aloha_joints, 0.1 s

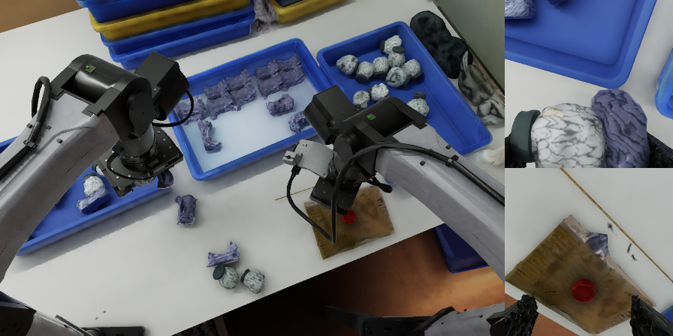R joints 30 101 80 -71 0 -32, 273 -156 105, -2 -2 -100, 87 -49 -1, 64. L joints -28 106 98 -88 -8 -65, 293 186 163, -2 18 -98, 59 -79 -15, 70. Camera 103 2 702, 35 -1 -94, -2 -100 0
[-0.485, 1.845, 1.717, -1.542, -0.141, -1.136, 0.74, 0.517, 1.760, 1.401, -1.234, 0.006, -0.550, 0.68]

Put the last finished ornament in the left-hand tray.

[-0.485, 1.845, 1.717, -1.542, -0.141, -1.136, 0.67, 0.618, 1.677, 1.354, -1.237, 0.011, -0.392, 0.67]
